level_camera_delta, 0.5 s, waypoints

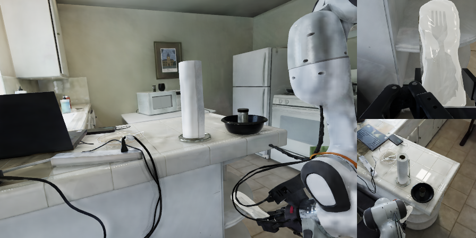R 259 467 567, -38 57 72, 87 -3 49, 53. Camera 539, -1 19 98, 100 7 0

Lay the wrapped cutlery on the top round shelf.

R451528613499498503460
